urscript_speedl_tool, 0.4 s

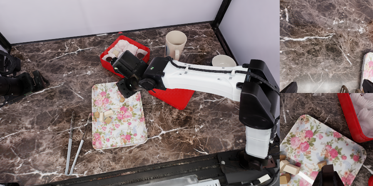R -60 608 364, -41 84 36, 75 9 66, 16. L -387 575 336, 13 88 46, 91 -29 29, 95. Camera 716, 0 88 48, 100 0 0

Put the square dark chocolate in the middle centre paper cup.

speedl(in_tool([0.170, 0.179, 0.093, -0.10, 0.23, 0.23]), a=5) # right
rq_move(255) # right
speedl(in_tool([0.000, 0.000, 0.000, 0.00, 0.00, 0.00]), a=5) # left
rq_move(0) # left
